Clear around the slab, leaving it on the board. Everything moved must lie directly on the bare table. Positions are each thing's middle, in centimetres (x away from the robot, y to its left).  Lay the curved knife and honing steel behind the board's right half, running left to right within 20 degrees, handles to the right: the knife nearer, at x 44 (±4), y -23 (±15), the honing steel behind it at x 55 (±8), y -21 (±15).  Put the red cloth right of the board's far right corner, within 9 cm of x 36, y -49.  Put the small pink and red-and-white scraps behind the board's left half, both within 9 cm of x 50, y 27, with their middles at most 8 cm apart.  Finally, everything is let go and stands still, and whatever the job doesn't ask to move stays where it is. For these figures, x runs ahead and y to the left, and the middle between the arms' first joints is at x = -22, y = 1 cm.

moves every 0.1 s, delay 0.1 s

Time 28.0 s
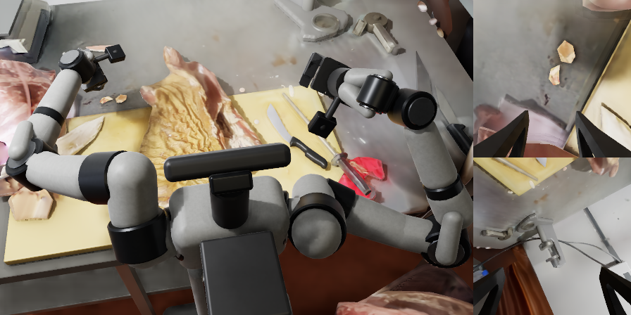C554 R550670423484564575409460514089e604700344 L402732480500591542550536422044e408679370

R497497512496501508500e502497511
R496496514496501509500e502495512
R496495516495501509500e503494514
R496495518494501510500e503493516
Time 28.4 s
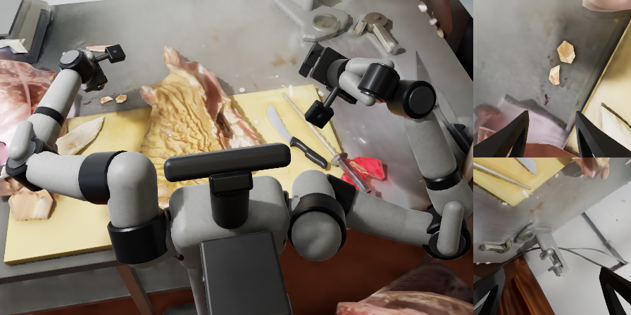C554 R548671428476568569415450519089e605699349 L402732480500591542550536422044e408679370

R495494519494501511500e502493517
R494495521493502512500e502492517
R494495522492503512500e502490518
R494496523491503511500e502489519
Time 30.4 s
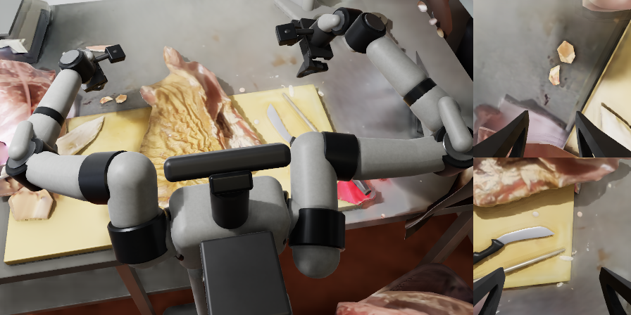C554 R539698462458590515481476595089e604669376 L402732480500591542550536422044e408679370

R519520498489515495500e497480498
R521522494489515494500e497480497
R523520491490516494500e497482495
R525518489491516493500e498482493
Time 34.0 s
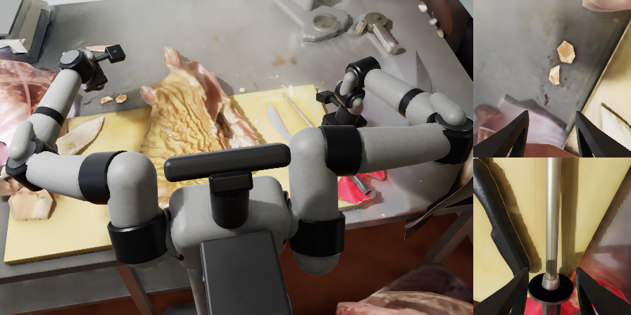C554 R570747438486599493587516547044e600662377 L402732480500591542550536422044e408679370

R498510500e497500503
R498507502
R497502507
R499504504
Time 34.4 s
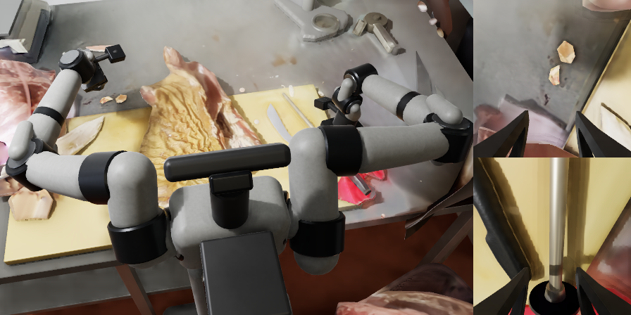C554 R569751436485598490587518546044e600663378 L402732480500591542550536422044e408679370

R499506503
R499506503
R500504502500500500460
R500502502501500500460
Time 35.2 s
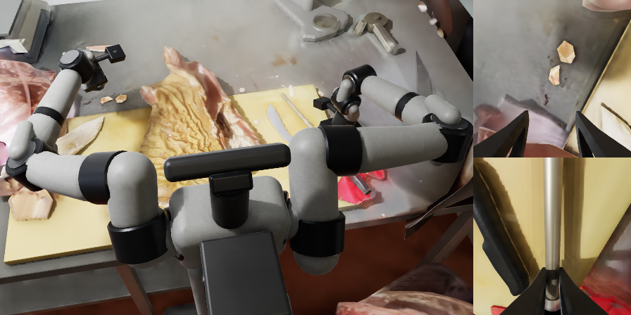C554 R569752437485598492587517546012e599664379 L402732480500591542550536422044e408679370

R500501502
R499500502
R500501502
R500501502
R500501502
R500501502
R499501502
R499501502
R502488504500498500490
R505476507500496500490
R506468512501494499490
R505463518503493499490
R501470524503490497490
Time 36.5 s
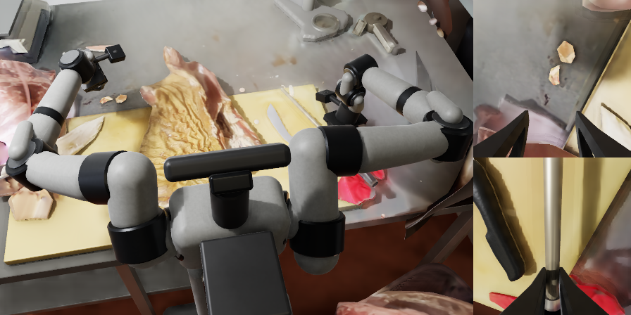C554 R572744441486599491584516552012e599662380 L402732480500591542550536422044e408679370

R498479529503488496490
R491489534505488497490
R491493535505488496490e484497519
R494495536505489495490e482495519
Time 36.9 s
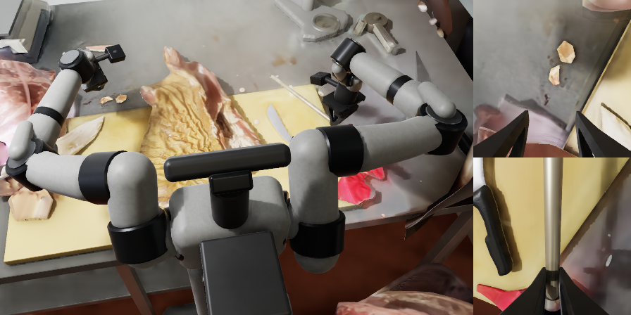C554 R571740451493600493575510565012e596662384 L402732480500591542550536422044e408679370

R491491538507488495490
R488488542509488495490
R490492538508488495490
R491496536508488495490
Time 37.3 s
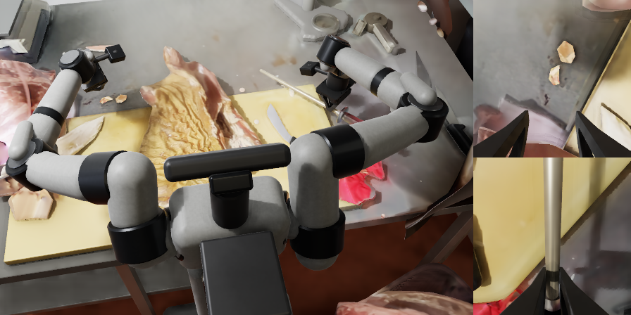C554 R569739467502600503562496578012e589663391 L402732480500591542550536422044e408679370

R490496535509489495490
R489496535510489494490
R489495537510489494490
R489497537511489495490
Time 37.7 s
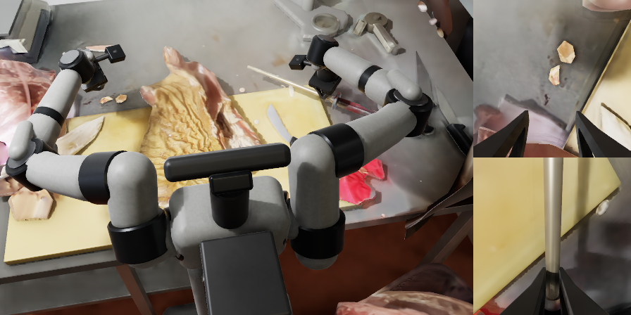C554 R565740480509599514548483586012e584666396 L402732480500591542550536422044e408679370

R488497536512489495490
R488498535512489495490
R487498536512489496490
R487498537513489496490
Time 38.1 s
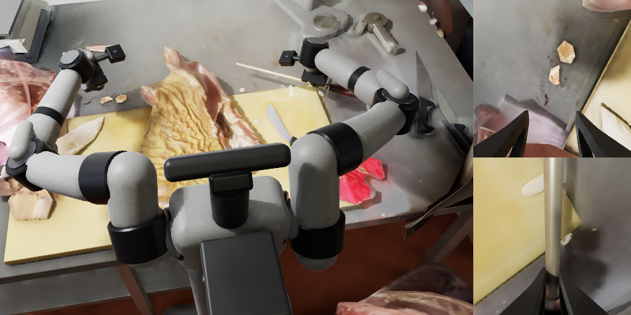C554 R560742493511595531531467589012e580670400 L402732480500591542550536422044e408679370

R487498536513489496490
R485499535513489497490
R484499535514490498490
R484498534514490498490
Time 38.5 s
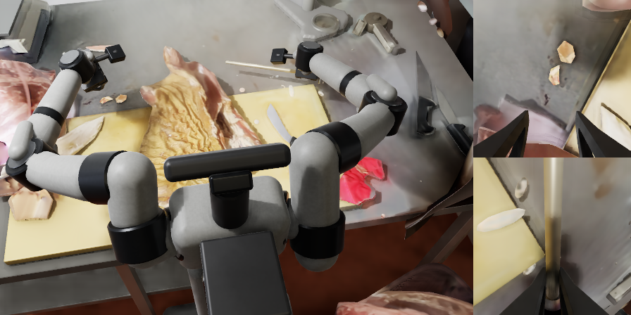C554 R556743505509588546517453587012e577675402 L402732480500591542550536422044e408679370

R484499534514489498490
R484502534514490499490
R484504532513491500490
R489502519508495500490
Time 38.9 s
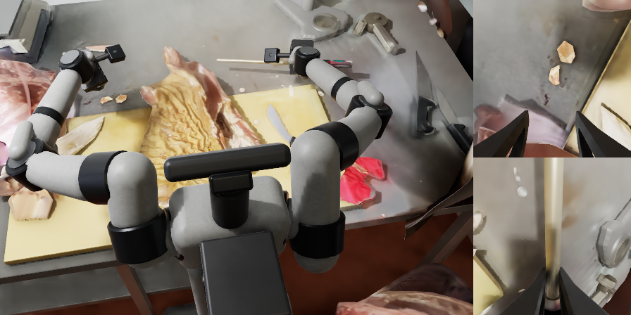C554 R550746519502577564502436577012e571682406 L402732480500591542550536422044e408679370

R491505514505497500490
R492506516506497500490
R494506516506498500490
R493504509503498501490
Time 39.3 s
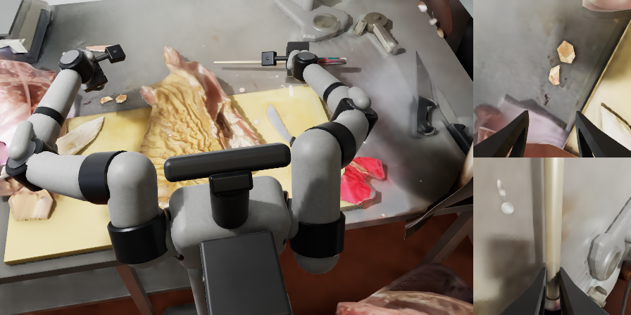C554 R548752524500574567498433574012e565687408 L402732480500591542550536422044e408679370

R494502507
R497498509503500500490
R498499508503501500490
R495500506
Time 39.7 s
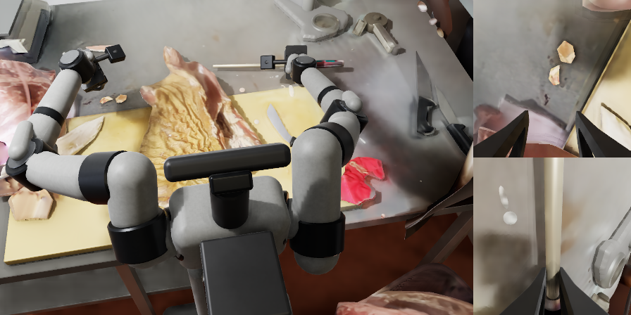C554 R547755525499574568498432574012e562689409 L402732480500591542550536422044e408679370

R495499506
R497495506
R498495507
R498496507
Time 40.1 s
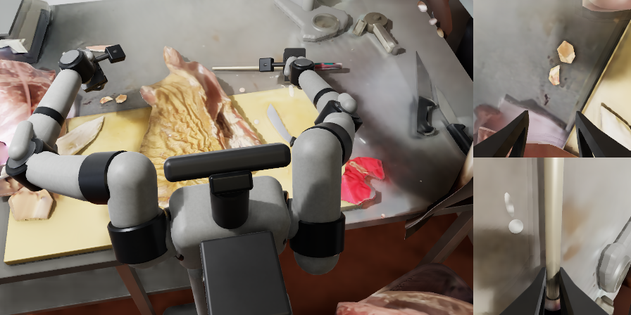C554 R547757526499574568498432574012e559691410 L402732480500591542550536422044e408679370

R497497505
R496497504502499500525
R497497503502499500525
R498496502501500501520
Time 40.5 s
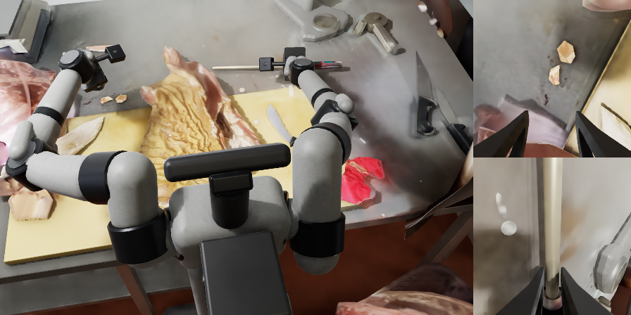C554 R546757527499572569497431572032e557691410 L402732480500591542550536422044e408679370

R499497501
R499497502
R498497502
R499498501
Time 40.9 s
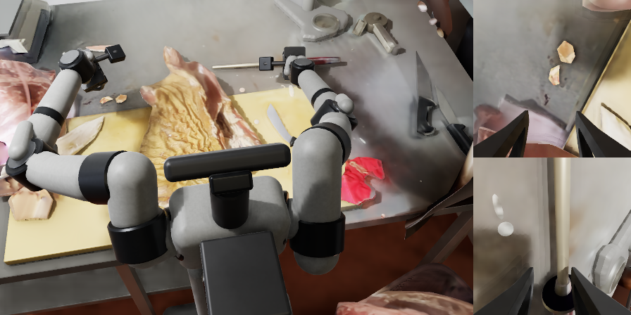C554 R546757527499572569498431572035e557691410 L402732480500591542550536422044e408679370

hold
hold
hold
hold
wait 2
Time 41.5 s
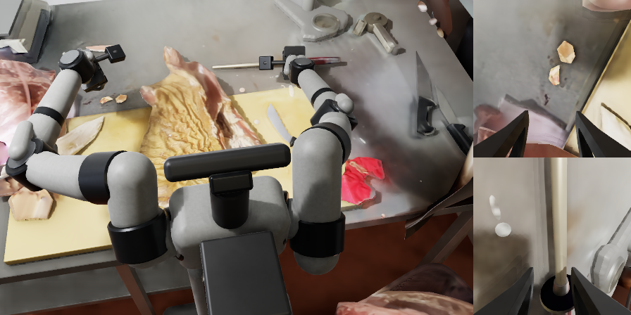C554 R546756527498572569498431572035e558690410 L402732480500591542550536422044e408679370

hold
R500497498
R500494497
R501485494501500500507
R504477492501501499507
R506471488500501499500
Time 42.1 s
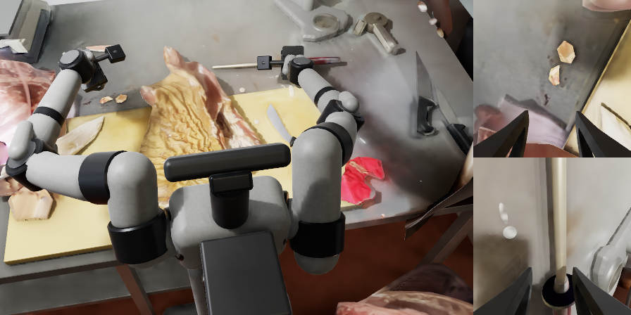C554 R544753524498572569498431572040e563688409 L402732480500591542550536422044e408679370

R507467485499502500500
R508472478495504500500
R508478472492506500500
R507487468488508501500
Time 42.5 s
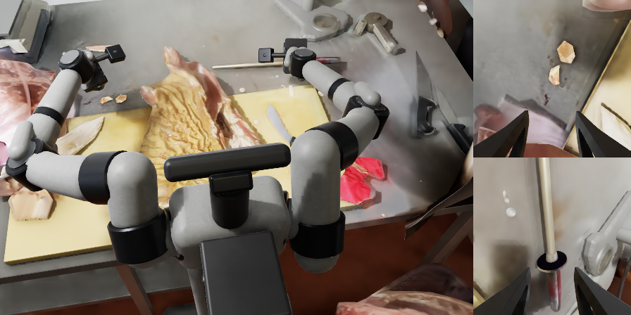C554 R546742516501576565502435576041e572680405 L402732480500591542550536422044e408679370

R507491466486509501500
R507493465486509501500
R505493465487509502500
R505494464487510502500
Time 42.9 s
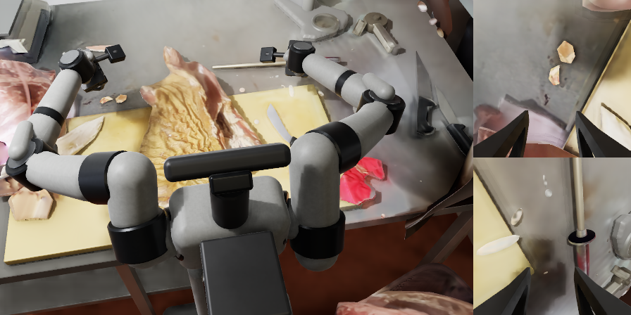C554 R548739504507586550512450586041e577673402 L402732480500591542550536422044e408679370

R505495464487510502500
R504495464488509503500
R504496463488509504500
R504497463488509504500
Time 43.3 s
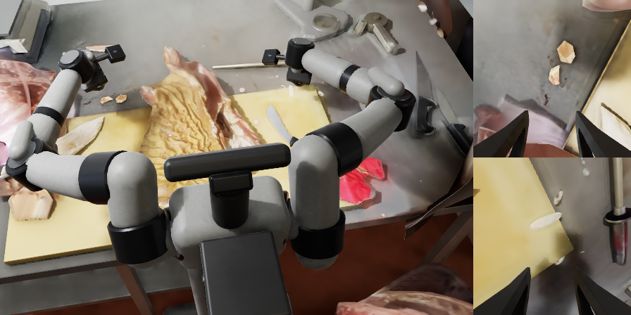C554 R550738490509594532526466590041e579667399 L402732480500591542550536422044e408679370

R504498463489510504500
R502499462489510504500
R502500462489509504500
R501500462490509505500
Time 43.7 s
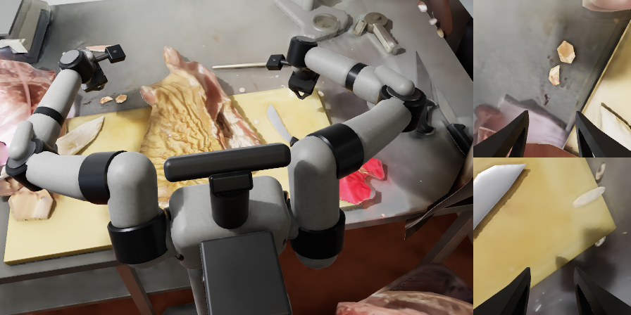C554 R551737473506599514542485589041e583663396 L402732480500591542550536422044e408679370

R501500462491510505500
R502501463492510505500
R503503464493509504500
R503504477495505502500
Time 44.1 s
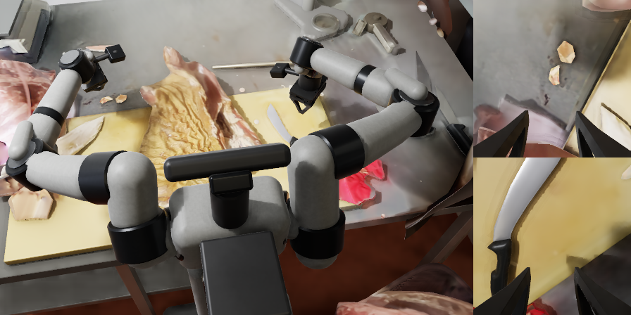C554 R551737458499600502555499584041e588662392 L402732480500591542550536422044e408679370

R502504480496505502500
R501503478496506502500
R502504475496506502500
R502504484497504501500e504495494
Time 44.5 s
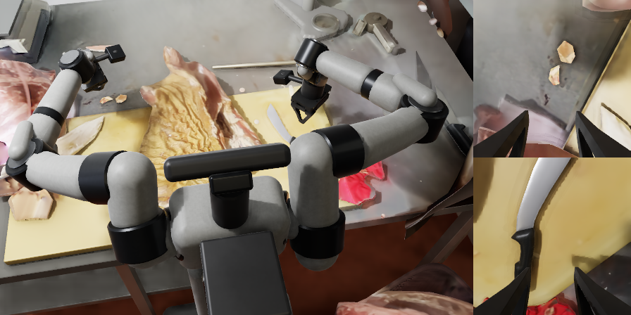C554 R551737452496600498560504580041e591663390 L402732480500591542550536422044e408679370

R502503487498503501500e501491495
R502499490499503501500
R500498492
R502500492499502500500
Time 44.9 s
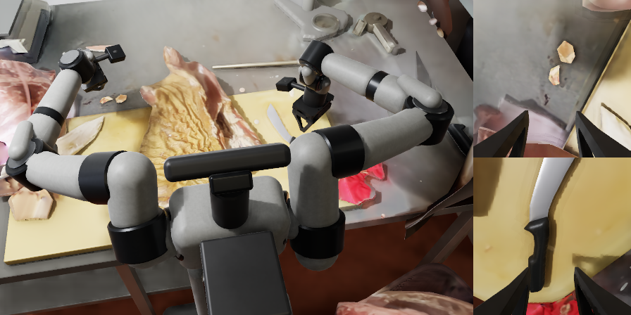C554 R552738446495600494564507577041e592662388 L402732480500591542550536422044e408679370

R499502490498502501500
R500502490e499491495
R501501490499502501500e499488495
R501499495
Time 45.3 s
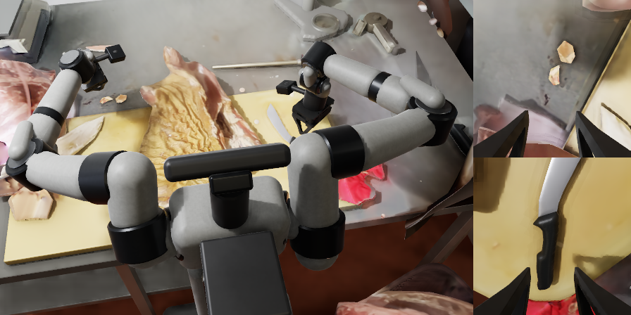C554 R551740441493599491565511575041e593660386 L402732480500591542550536422044e408679370

R503497501
hold
hold
hold
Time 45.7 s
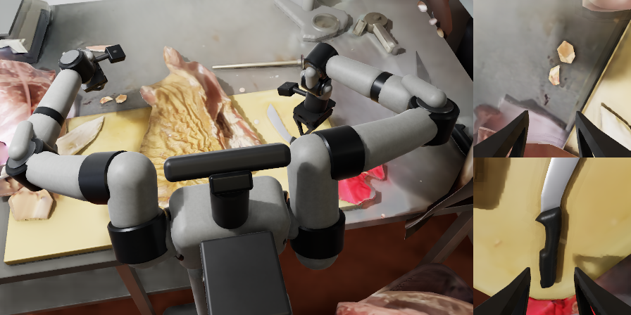C554 R552739441493599492566510574041e593659385 L402732480500591542550536422044e408679370

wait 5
R499511500
R497522500
R496528497
R497526496
R498521496
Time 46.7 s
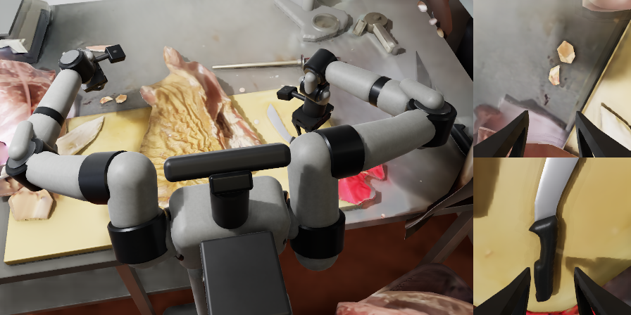C554 R551745442493600495566508574041e593662386 L402732480500591542550536422044e408679370

R498514497e495500505
R498512498e494498504
R498508500
R497506503
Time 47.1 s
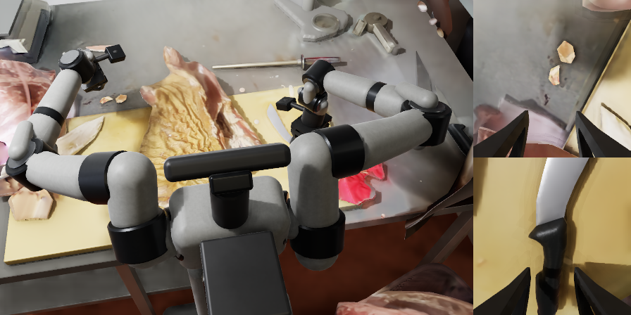C554 R551752441493600493566510574041e592663387 L402732480500591542550536422044e408679370

R499508500
R499507499
R500509498
R499510499
